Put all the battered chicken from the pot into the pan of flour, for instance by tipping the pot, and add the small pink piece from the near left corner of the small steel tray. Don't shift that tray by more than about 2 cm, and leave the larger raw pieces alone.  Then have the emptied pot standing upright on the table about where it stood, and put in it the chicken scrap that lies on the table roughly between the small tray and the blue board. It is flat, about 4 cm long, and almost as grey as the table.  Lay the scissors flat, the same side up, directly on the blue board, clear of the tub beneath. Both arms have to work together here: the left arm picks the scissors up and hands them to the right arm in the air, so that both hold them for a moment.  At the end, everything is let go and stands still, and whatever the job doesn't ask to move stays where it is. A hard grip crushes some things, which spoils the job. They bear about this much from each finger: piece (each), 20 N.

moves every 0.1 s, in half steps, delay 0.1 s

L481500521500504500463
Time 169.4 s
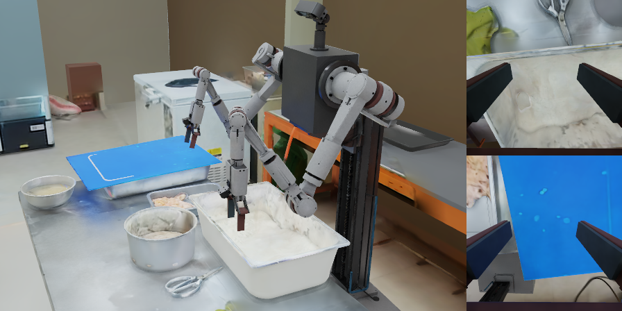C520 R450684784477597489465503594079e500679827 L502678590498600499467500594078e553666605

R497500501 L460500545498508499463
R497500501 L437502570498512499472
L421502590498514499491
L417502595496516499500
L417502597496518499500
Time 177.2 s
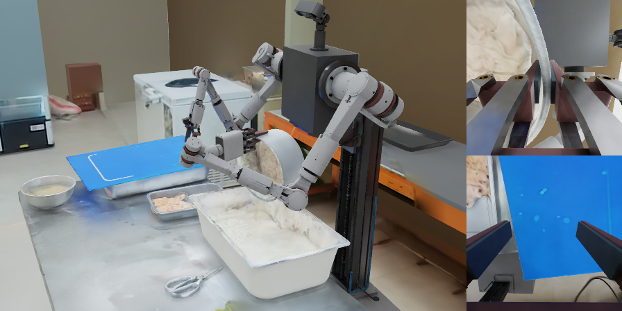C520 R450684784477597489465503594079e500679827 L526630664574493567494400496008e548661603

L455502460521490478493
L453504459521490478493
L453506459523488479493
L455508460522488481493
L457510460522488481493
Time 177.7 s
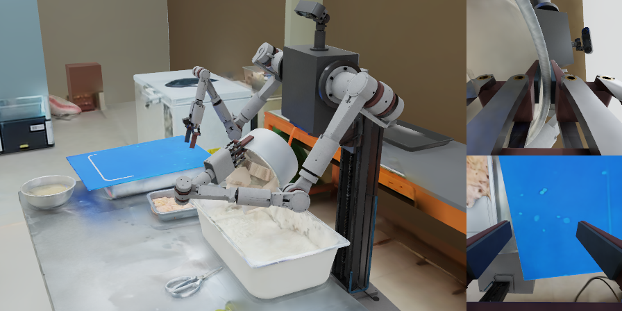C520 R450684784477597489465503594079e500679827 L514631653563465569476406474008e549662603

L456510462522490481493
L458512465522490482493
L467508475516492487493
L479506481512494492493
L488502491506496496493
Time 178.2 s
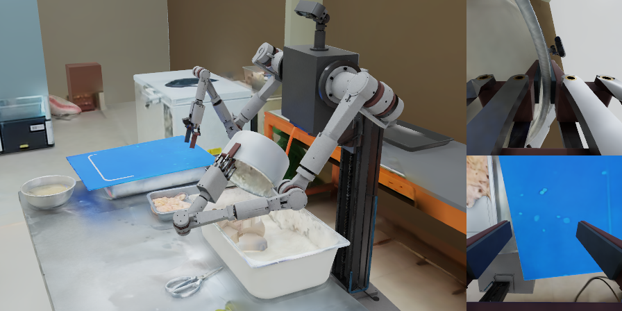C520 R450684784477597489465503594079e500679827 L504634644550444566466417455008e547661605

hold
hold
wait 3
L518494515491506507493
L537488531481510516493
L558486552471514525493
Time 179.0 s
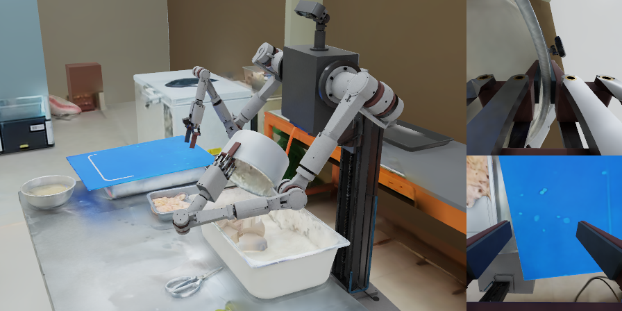C520 R450684784477597489465503594079e500679827 L506632646552447567468415458008e547661604

L573484566463518531493
L582486571461520536493
L582492571462518539493
L565492571464516540493
L551492570466516540493
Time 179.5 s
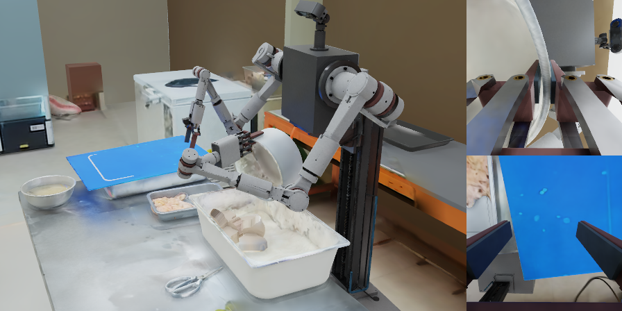C520 R450684784477597489465503594079e500679827 L525629664573492568494400495008e546660604

L507484567467514543493e428442537
L470478563467514543493e404412550
L455478562470520544493
L453484557471526543493
L442480551476532540493
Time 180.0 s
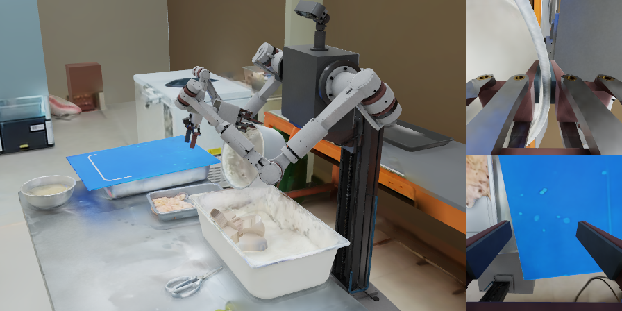C520 R450684784477597489465503594079e500679827 L522626681576542550535409523008e527641615

L432480545479536539493e429356576
L420496525481532540493e448366559
L408516506481528544493
L408544484482506542493
L409566464485484539493
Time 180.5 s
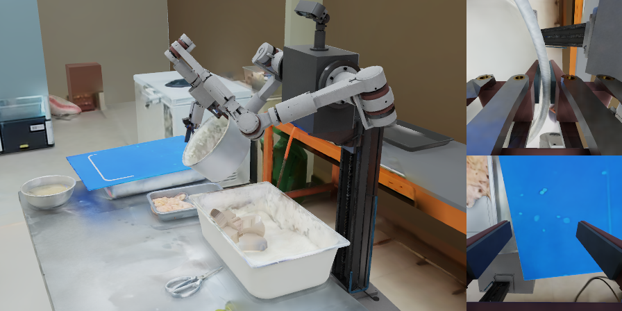C520 R450684784477597489465503594079e500679827 L500627687561577520573436523008e512611630

L405574451483468534493
L404572453485460529493
L401568452485456524493
L401566452484454520493
L400564454485454518493
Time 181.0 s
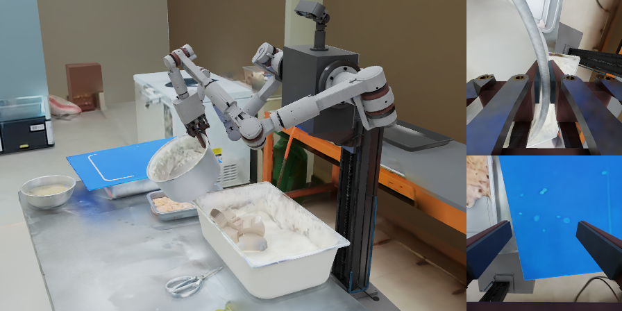C520 R450684784477597489465503594079e500679827 L473646676529593522574464557008e514612620

L400564454483454517493
L408568455480452514493
L416574458478452513493e501522513
L441592465476452512493e508544518
L464608476478452509493
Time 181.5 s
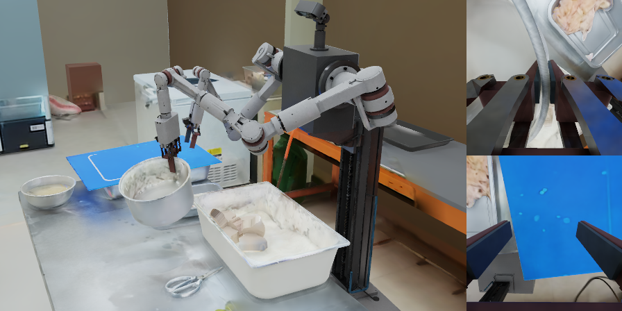C520 R450684784477597489465503594079e500679827 L447665664505599511543488590008e515616619

L478620473476456506493
L488624470477458504493
L498620478482468502493
L503616482487480500493
L504588491492490499493e515544527
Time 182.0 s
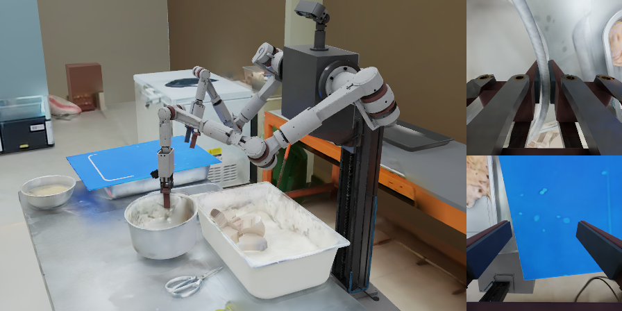C520 R450684784477597489465503594079e500679827 L442697657499600492507508599008e519629623

L503562497e512536526
L503532503
L503508499
hold
hold
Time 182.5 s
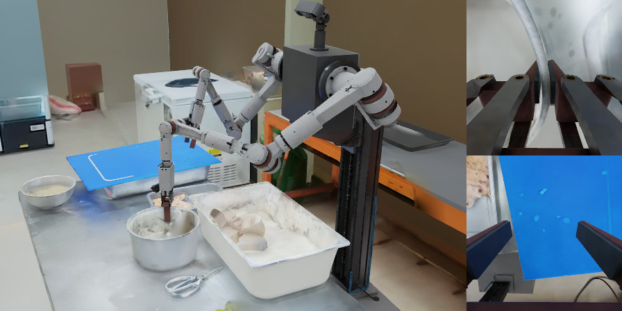C520 R450684784477597489465503594079e500679827 L442707657499599489504511599008e521635627

hold
R500500500500500500471 L500500500500502500534
R500500500500500500471 L500500500500502500534
R500500500500500500480 L500500500500500500527
L500500500500500500509
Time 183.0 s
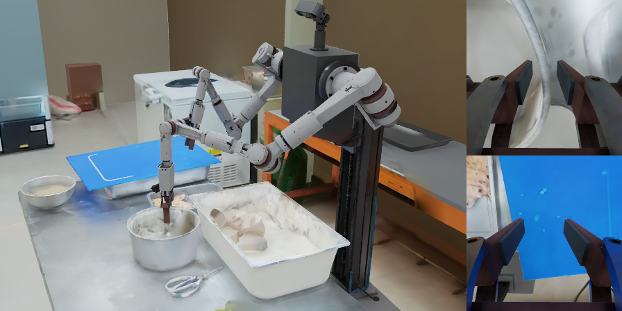C520 R450684784477597489465503594050e500679827 L442707657499599489505511599036e520635627

hold
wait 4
R508500486500514496500 L501470503
R515500471496526492500 L500440506
R523498451493538489500 L497418507
R527500440495550485500 L500408506499498502500
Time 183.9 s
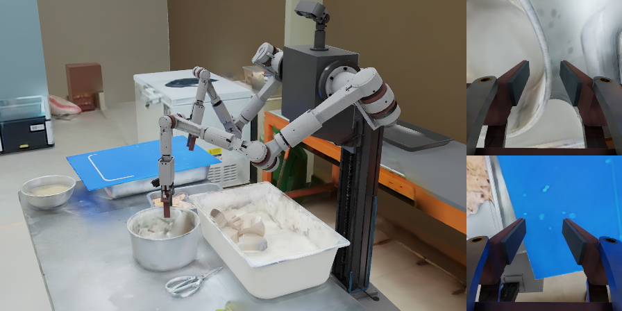C520 R452684781479597491480505598049e500679820 L443699657500599489504511599040e520633626

R530498432495550485500 L509422465501486503500
R532498431493552485500 L518440423504474501500
R532498433492552486500 L526472392504466501500
R532500433492552486500 L530498375506462502500
R532500431493552485500 L533506372506462502500
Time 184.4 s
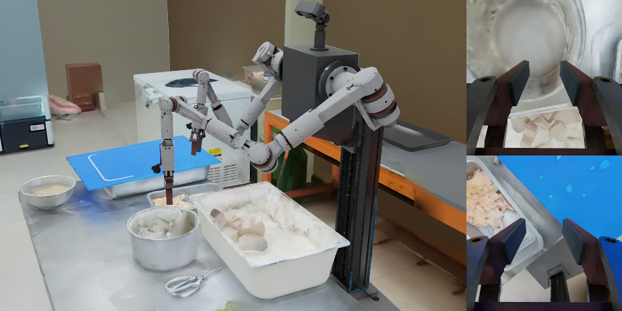C520 R460684764489599494533510594049e501679796 L447684640500600492483508598040e522631614

R534498432494552483500e521490427 L533504372506460502500
R532498433493552485500e525490433 L534504370506460502500
R531500435493552485500 L534504370504460501500
R536508428493552485500 L533514373504462501500
R537514424493552485500 L533524373506466502500
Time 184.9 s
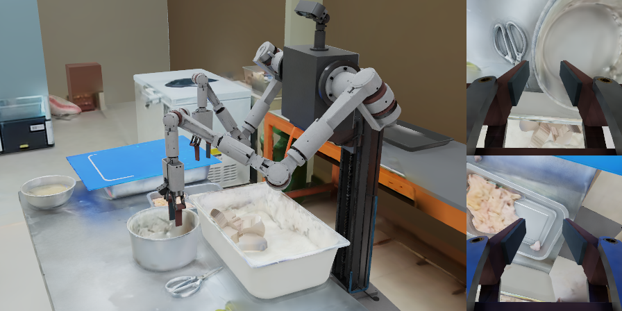C520 R468684746500600490577506563049e510677777 L456685606501600497448503585040e534639594

R544544416495542485500 L529556394504476501500e548534464
R548572411495532490500e588514477 L526582414502486501500e544540480
R547590421496516492500e577524512 L520576448501494498500
R541600436 L513558466
R530580456 L506528485
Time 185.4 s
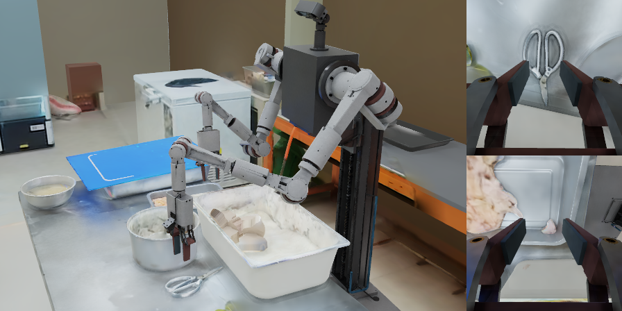C520 R478701725505599485593501537049e529679768 L462701583500600499435501576040e545646585

R524554471e515516527 L503506497
R512526485e495512526
R502508501
hold
hold
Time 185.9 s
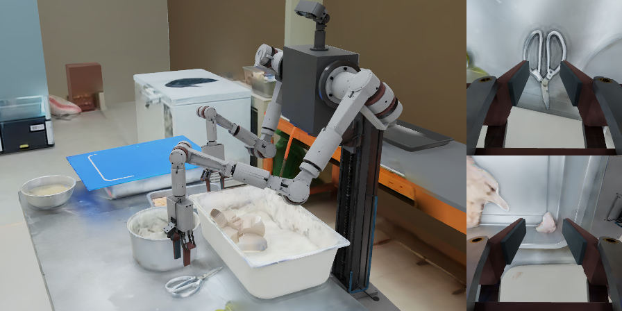C520 R482711719506599485593500537049e535682772 L463703582500600499435501576040e546647585

R498524499502502501500
R496546499
R498554499e494516538
R497554501502500501500e486516544
R493544506
R495530502
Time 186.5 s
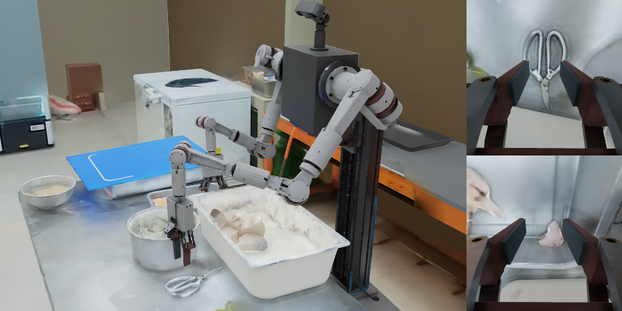C520 R481722718505599486593501536049e535684778 L463703582500600499435501576040e546647585

R498514499
Re488502510
Re486502510
hold
hold
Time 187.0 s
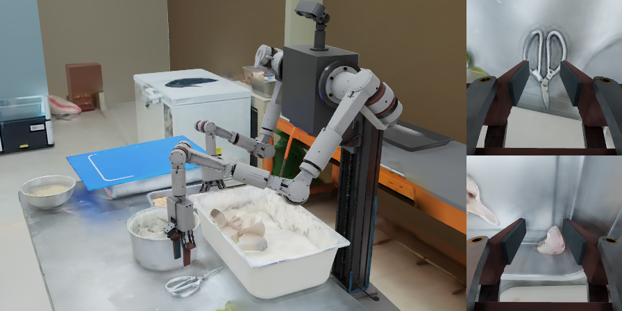C520 R481725718505599486593500536049e534685780 L463703582500600499435501576040e546647585

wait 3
R504494491
R506488483
R496494483
R486500486e464498506
R479500488e455498511
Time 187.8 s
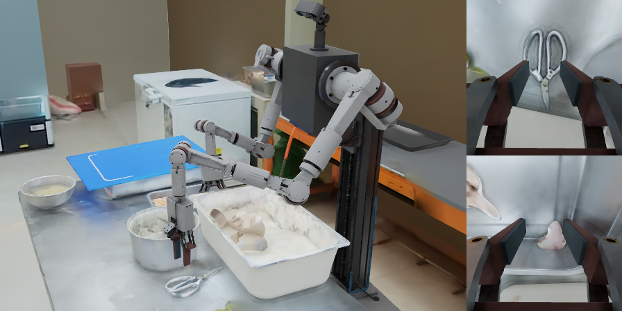C520 R481724716506599486593500536049e533685779 L463703582500600499435501576040e546647585

R471500493
R488500498
R503500503
R515500506e494506517
R525500507e498508523
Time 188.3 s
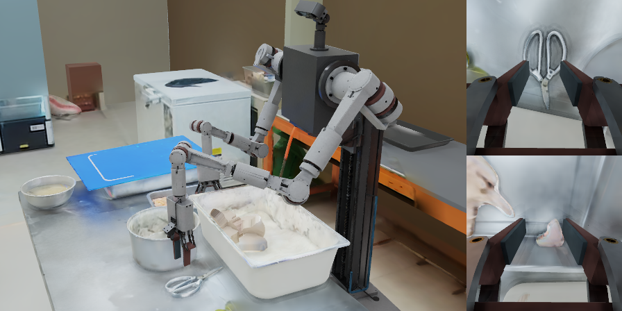C520 R478724714505599486593501536049e527684780 L463703582500600499435501576040e546647585

R519500501
R513500488
R506500483
R501500481
R491500484e472494500
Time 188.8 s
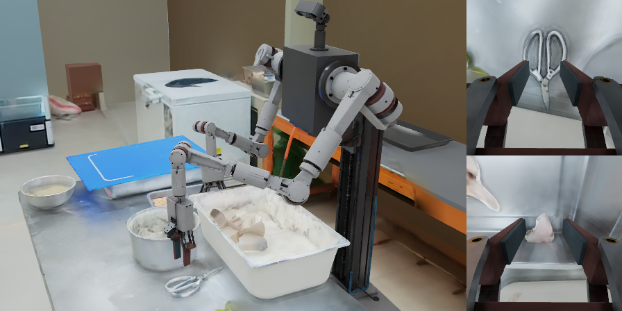C520 R481724713505599487593500536049e527685782 L463703582500600499435501576040e546647585

R483500487e464494504
R477500493
R479498494
R477498493
R475500493
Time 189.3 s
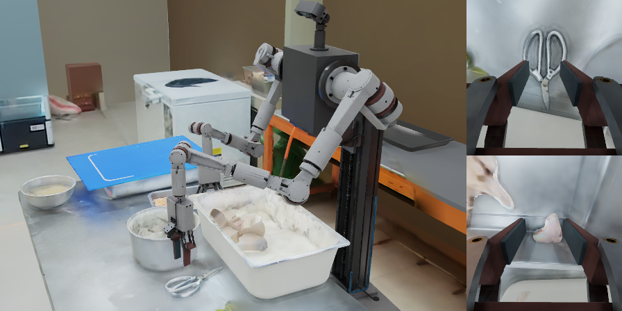C520 R477724710505599487593500536049e522683781 L463703582500600499435501576040e546647585

R485500494e475494503
Re483498506
hold
hold
hold
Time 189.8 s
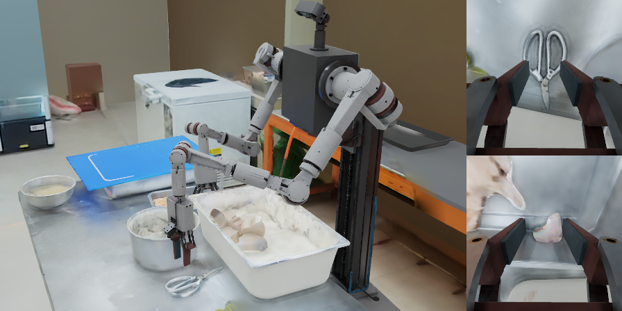C520 R475724709505599487593500537049e518682781 L463703582500600499435501576040e546647585

hold
R501500498
R503500497
R498500495
R491500495
R489500494e478494502
R489500494e474494505
R492500499
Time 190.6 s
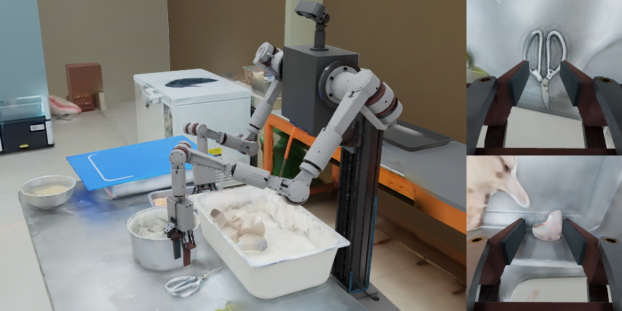C520 R473724707505599486593500536049e516682781 L463703582500600499435501576040e546647585

hold
hold
hold
R500502500501500498495
R500506500501500498495
R500504500500500500490
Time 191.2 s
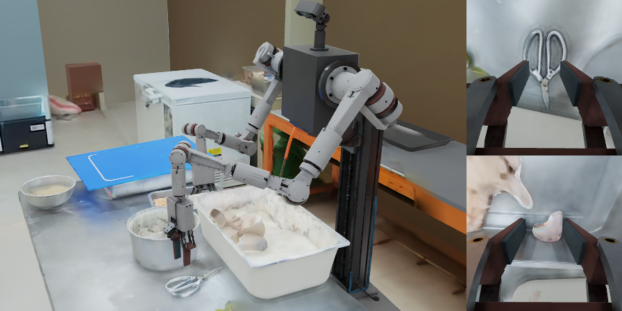C520 R473724707506599487593499536047e514681781 L463703582500600499435501576040e546647585

R500502500500500500490
R498474506500500500490
R496448511500500500494
R494442511
R495444509
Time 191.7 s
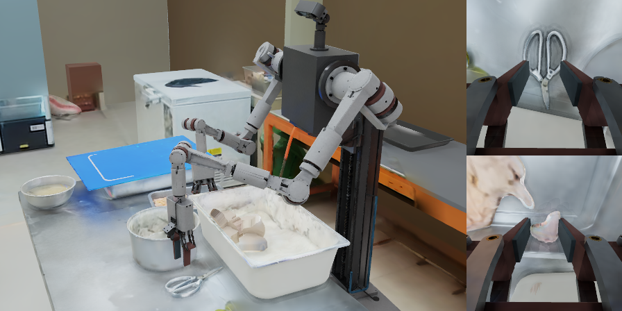C520 R472718709506599487593500537036e513681780 L463703582500600499435501576040e546647585

R495470502
R498494499500500500507e488496504
Re491498507
hold
hold
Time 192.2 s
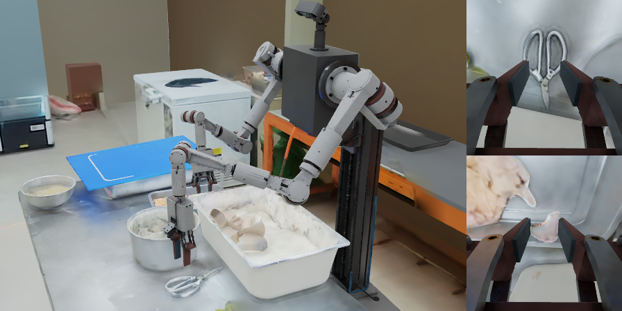C520 R472712710506599487593499536036e509679780 L463703582500600499435501576040e546647585

hold
R497470501
R497442503
R492408504
R490382503
R504378489497492503500
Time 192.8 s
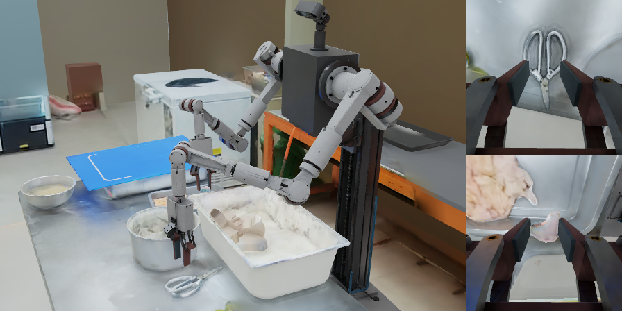C520 R471698711506599488593499536036e504674775 L463703582500600499435501576040e546647585

R522384474496482505500
R558430447494468504500
R586470425493456506500
R598490421493452506500e519492467
R600498420492452505500e517492472
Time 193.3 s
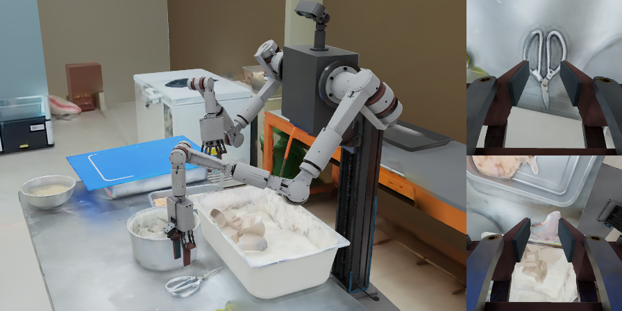C520 R485678699506599485580504560036e501665762 L463703582500600499435501576040e546647585

R597500423493452506500
R601500425493450506500
R602500423493452506500
R600500422493452506500e512476462
R595514424493456506500e505478470
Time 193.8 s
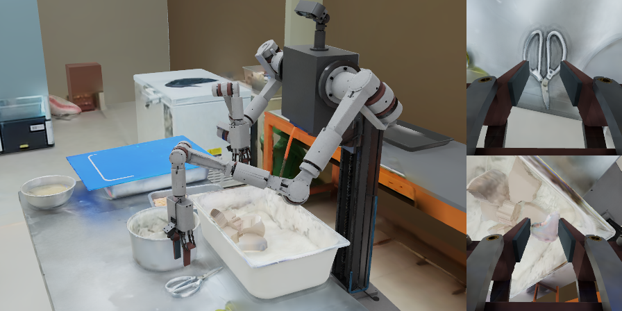C520 R512678678509598481544513589036e507663753 L463703582500600499435501576040e546647585

R584532429495460507500
R564560443497472503500
R544586457499482504500
R528600470499492502500
R516606480
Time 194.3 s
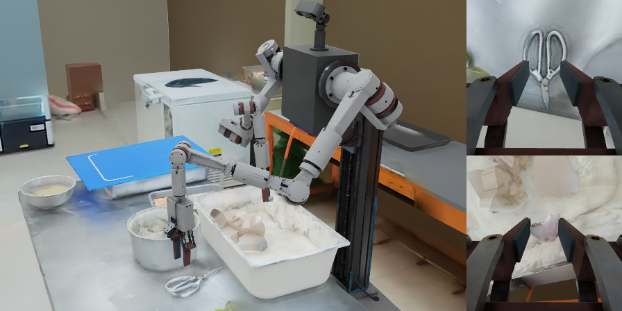C520 R530692661510597478517520597036e509661749 L463703582500600499435501576040e546647585

R511598487e505520521
R511586487e503514514
R505564491
R506542496
R503520499
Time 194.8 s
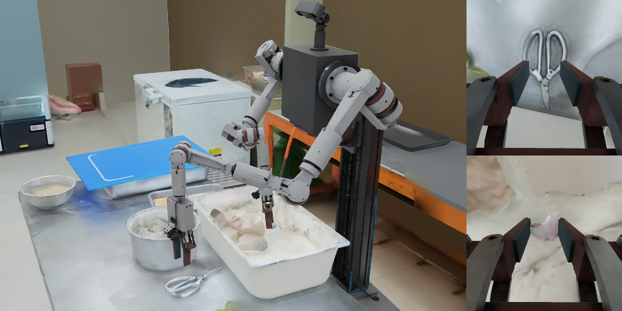C520 R533714656510597478517520597036e512666754 L463703582500600499435501576040e546647585

R502506501
hold
hold
R499500502500500500515
R499500502500500500515
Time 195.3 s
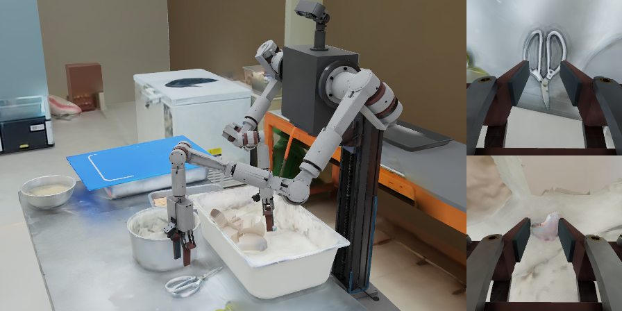C520 R533715656511597479517519597038e513667754 L463703582500600499435501576040e546647585

R500500500500500500510
hold
hold
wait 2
R496476505
R494452511
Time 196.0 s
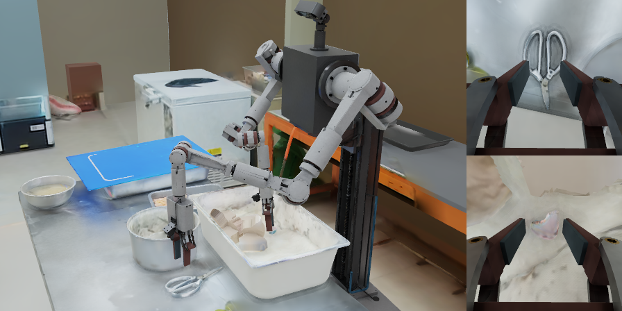C520 R533715656511597479517519597049e512666754 L463703582500600499435501576040e546647585

R490420515
R489394519
R481384523500502500500
R475382527e459452474
R444412541503512503500e452462492
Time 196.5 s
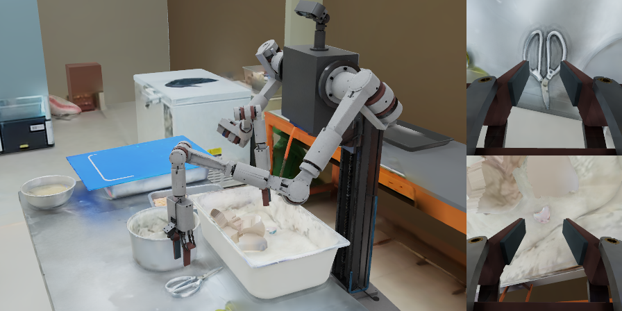C520 R529691663511597480517518597049e506661751 L463703582500600499435501576040e546647585

R413442555508522507500
R400472561511528506500
R395492563511530506500
R392500566511530506500
R392500566512530507500
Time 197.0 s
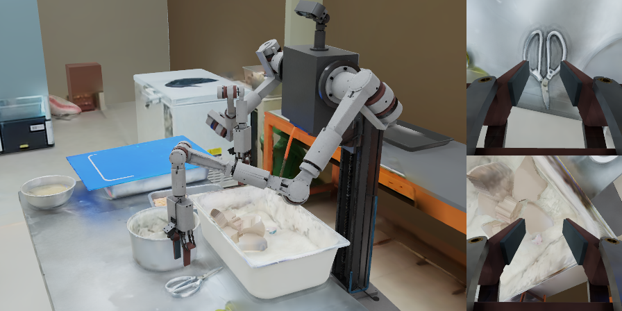C520 R506680679502599487538511592049e494655754 L463703582500600499435501576040e546647585

R392500566512532507500
R392500566511532506500
R394500567511530504500
R394500567513530505500e472496530
R392498566512532507500e478496526
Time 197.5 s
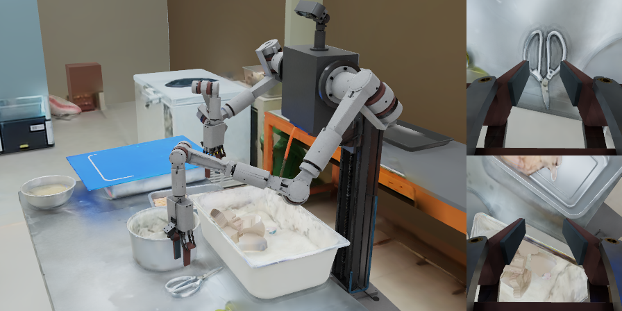C520 R477680697494600500563504578049e482653765 L463703582500600499435501576040e546647585

R397500564511530506500
R396504568511528506500
R395506569511528504500
R396514568511526504500e479494528
R396522568509524505500e488500527
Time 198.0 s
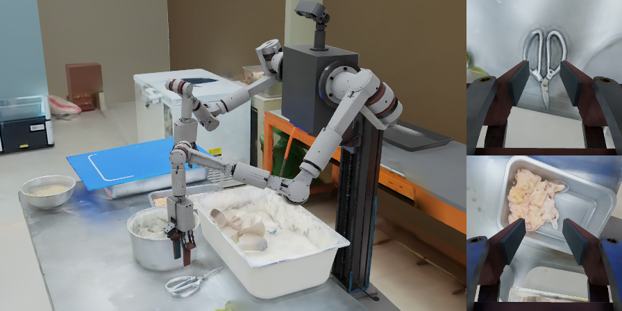C520 R448681715490599513581500558049e473650774 L463703582500600499435501576040e546647585

R403536564506516502500
R407548565504510501500
R413556561502506501500
R420564560e501516532
R440550546e508518518
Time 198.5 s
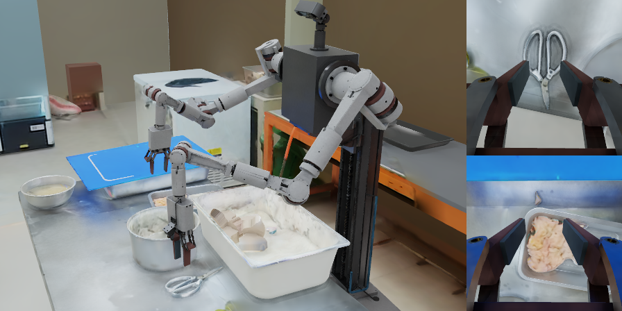C520 R422693731489598518587501549049e469651784 L463703582500600499435501576040e546647585

R464536527
R482518514
R496504505
hold
hold
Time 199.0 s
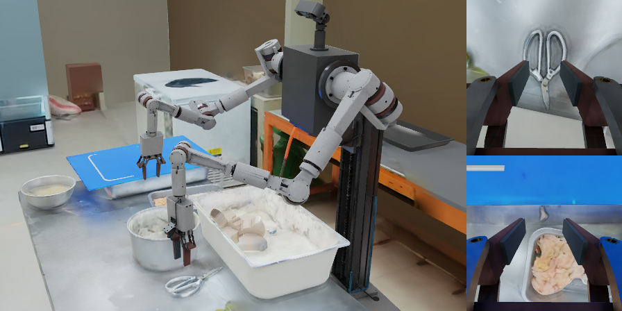C520 R415700737490598518587500548049e470653787 L463703582500600499435501576040e546647585

R501496496500498500495
R500494494498498499495
R495530502498498499490
R491564512500500500490
R496576516503500499490e528534504
R496578516500500500494e532534501
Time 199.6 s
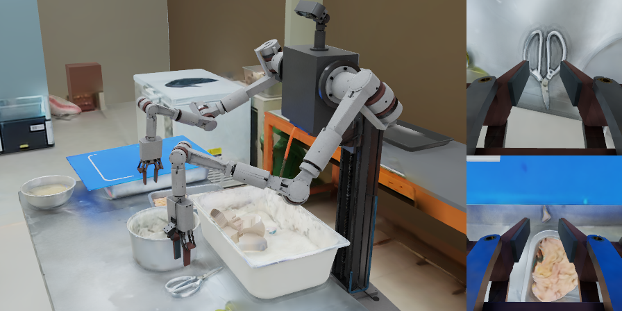C520 R413707738490598517587500549037e472656788 L463703582500600499435501576040e546647585

R497578514
R497574514
R498552510
R499534508
R499516504
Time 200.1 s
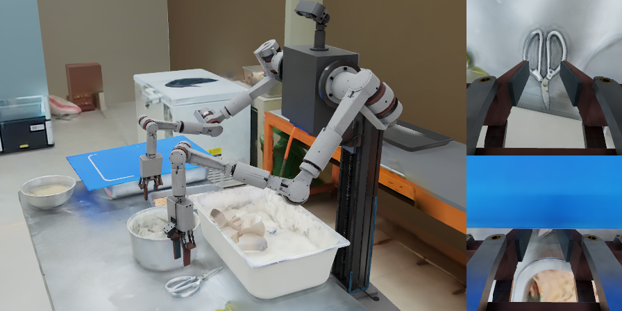C520 R413724740490598517587500549033e477662790 L463703582500600499435501576040e546647585

R502504501
hold
hold
R499498502502500501495
R500496500502500501495
R500498500500500500490
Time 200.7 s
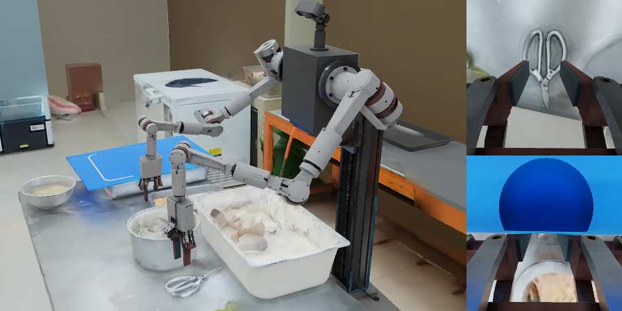C520 R413725740490598517587500550031e477662790 L463703582500600499435501576040e546647585

R500500500500500500490
R501476496500500500490
R503452493500500500491
R504446491500500500494
R502446488
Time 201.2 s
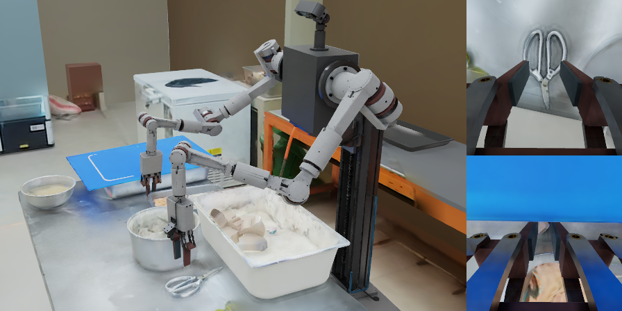C520 R413719740490598518587499550015e477661789 L463703582500600499435501576040e546647585

R500470494
R499492497e505502491
Re507504492
hold
hold
